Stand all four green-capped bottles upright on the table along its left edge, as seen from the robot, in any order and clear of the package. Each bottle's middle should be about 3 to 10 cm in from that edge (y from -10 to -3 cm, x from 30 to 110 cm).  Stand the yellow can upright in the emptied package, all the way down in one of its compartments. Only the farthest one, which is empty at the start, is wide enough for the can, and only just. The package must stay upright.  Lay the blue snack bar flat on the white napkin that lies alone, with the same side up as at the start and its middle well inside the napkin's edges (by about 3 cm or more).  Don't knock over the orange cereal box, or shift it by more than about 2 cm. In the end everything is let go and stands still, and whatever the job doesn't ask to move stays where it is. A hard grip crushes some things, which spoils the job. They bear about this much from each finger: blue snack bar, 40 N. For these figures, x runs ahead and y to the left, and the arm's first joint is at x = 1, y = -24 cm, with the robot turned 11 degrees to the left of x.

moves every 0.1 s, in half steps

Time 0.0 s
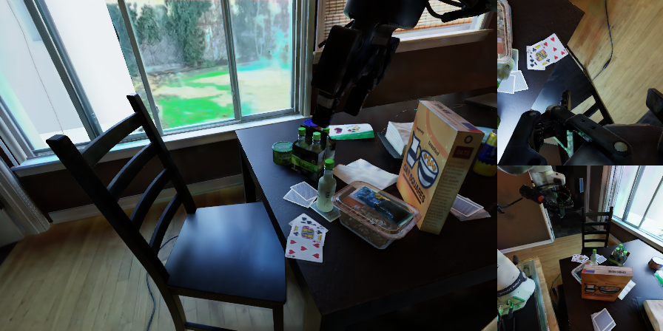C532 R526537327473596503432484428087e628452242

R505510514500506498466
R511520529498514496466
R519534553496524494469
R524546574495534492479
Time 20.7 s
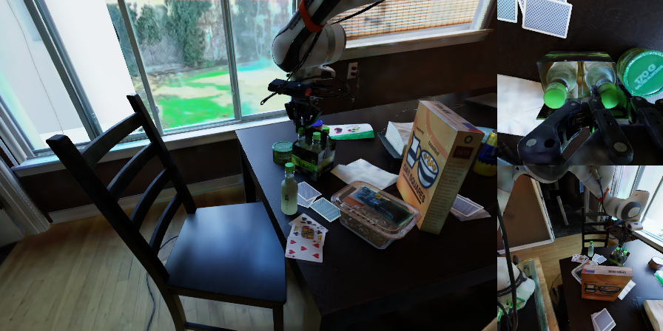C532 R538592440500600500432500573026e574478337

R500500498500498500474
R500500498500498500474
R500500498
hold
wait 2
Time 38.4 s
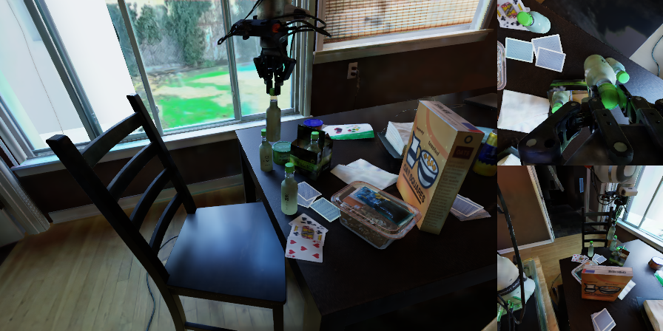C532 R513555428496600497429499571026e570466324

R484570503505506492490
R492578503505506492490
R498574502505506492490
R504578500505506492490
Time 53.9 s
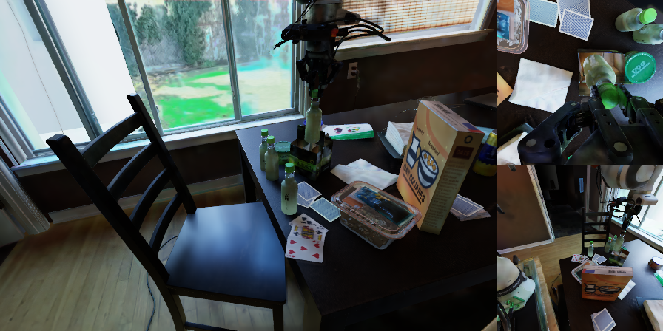C532 R545558430498600498426499567026e580458321

R512494501503500494490
R508494499
R504494500
R502496498
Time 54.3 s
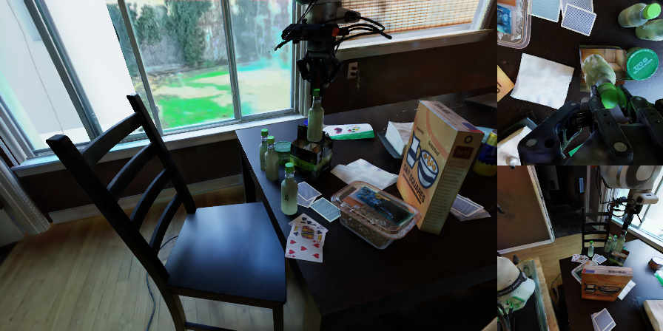C532 R546557431500600499426500567026e580458320

hold
hold
R502502496
R502502496
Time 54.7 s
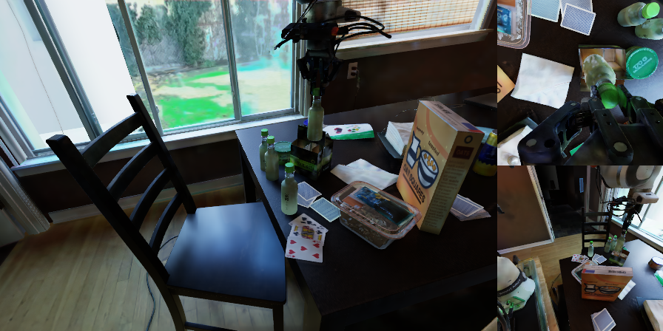C532 R546557431500600500426500568026e580458320

R502502496
hold
hold
hold
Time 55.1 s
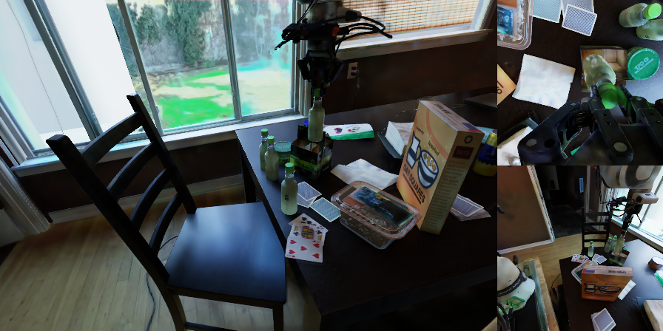C532 R547557430500600499426501568026e580458320

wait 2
R498502504
R484500495
R471500488
R445498473
R426498460
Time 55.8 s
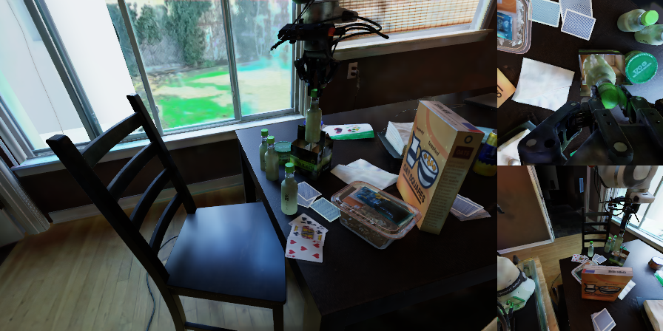C532 R543557428500600499426501568026e579457319

R435498463
R432502460
R432506460
R426510456
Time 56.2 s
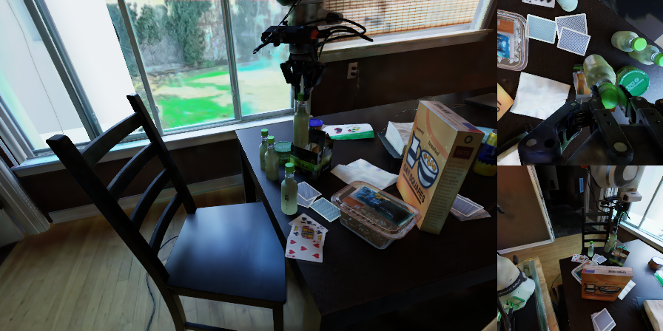C532 R532557422500600499426501567026e577456316

R420520453
R418530453
R422536454
R437554463
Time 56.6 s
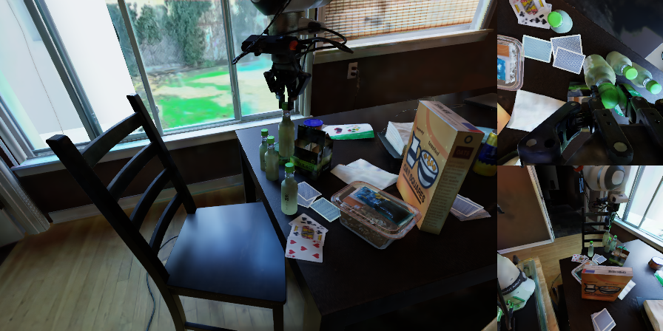C532 R520561414500600499426500567026e574456314

R448572474
R463572485
R478586498
R486596505
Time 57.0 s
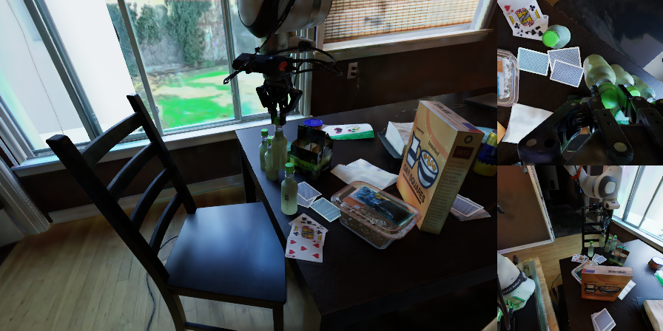C532 R515570410500600500426500567026e571458315

R491588511
R491586511
R489576511
R487566511
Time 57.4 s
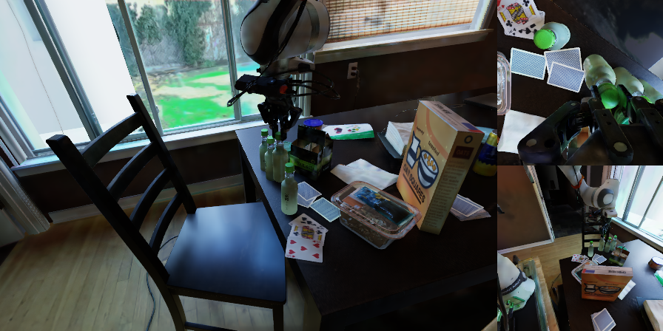C532 R516582410501600500426501567026e569461318

R487556509
R487546509
R487540507
R487536507
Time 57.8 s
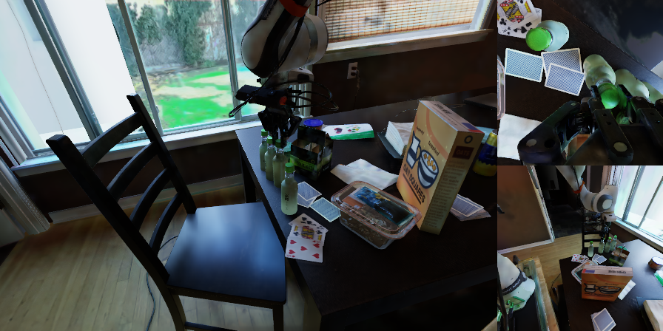C532 R516587410502600500426501567026e567463320

R487532507
R487532507
R487532507
R486532505
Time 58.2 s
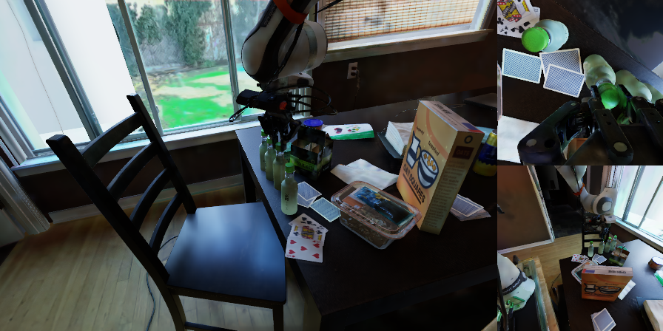C532 R516590410502600501426501567026e566465320

R486528505
R486522505
R486516505
R487514507
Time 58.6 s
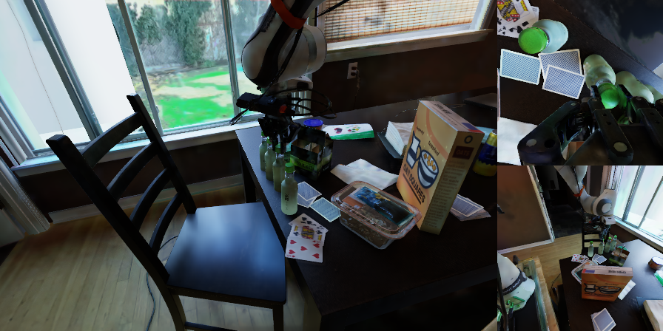C532 R515592410502600501426501567026e566465321

R489512507
R491510507
R493504509498502502528
R495502508500500502528
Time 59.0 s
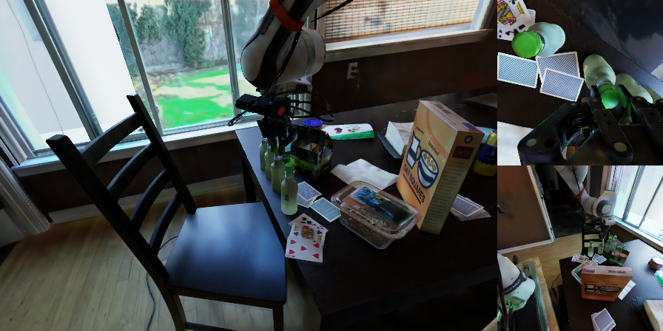C532 R514593411500600500426500568029e565466322

R496502504500500500528
R500502500498500500520
R502504496498500500511
R504504496
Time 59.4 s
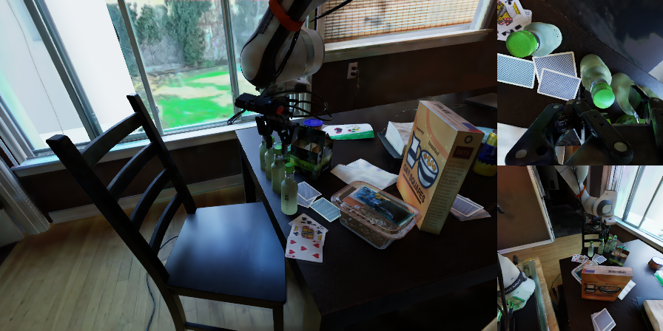C532 R514593412500600500427499568054e565467322

R504502496
R502500496
R502500496
hold
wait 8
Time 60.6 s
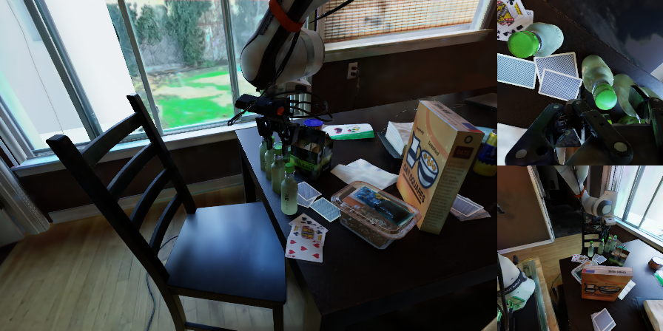C532 R514593411500600500426500568054e566467322

R502480500
R502462500
R504428498
R508400495
R521402488498490500530
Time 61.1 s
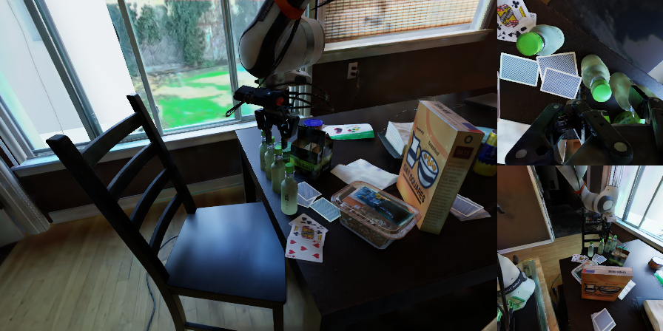C532 R513586411499600499426500567055e567464321

R535414481496482498530
R552444474490470499528
R561468467486460499518
R571488458484454501508
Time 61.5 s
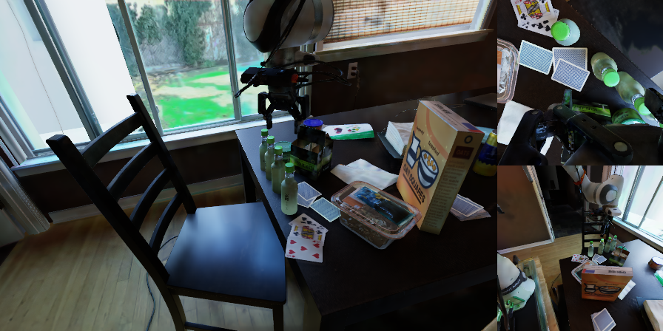C532 R519577409500600494417504555084e571460318

R572498452482452504500
R572500448482452504500
R572498446482452504500
R570494446482450504500
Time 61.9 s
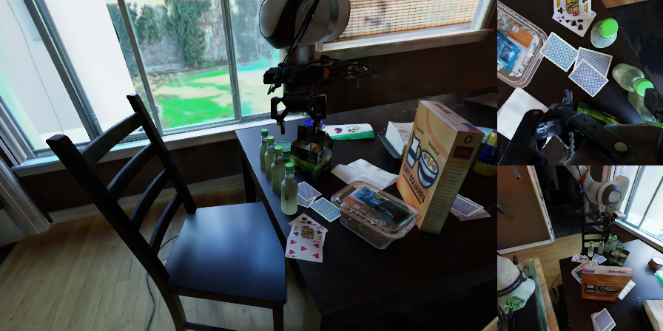C532 R530578403502599484405507532083e575458318

R570494446482450504500
R570492446482450504500
R572494448484450501500
R574494450484450501500
